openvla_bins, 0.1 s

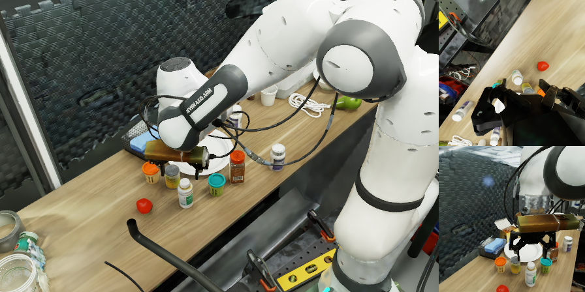R -103 80 1128, -2 75 66, -99 -9 7, 82. Camera 995, 0 -71 -71

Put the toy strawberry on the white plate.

118 132 130 129 131 130 255
